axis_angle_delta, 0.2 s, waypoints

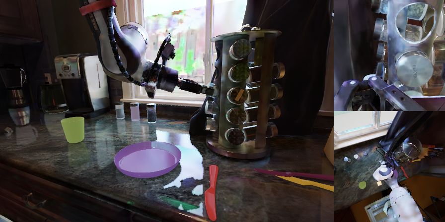R 540 -280 180, 37 -88 -29, -92 -39 0, 74. Camera -36 -393 252, 88 41 -23, 42 -91 -3

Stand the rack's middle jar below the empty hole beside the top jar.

position: -0.1 0.2 0.2; rotation: -0.75 -0.33 0.57 0.2; gripper: 7.4
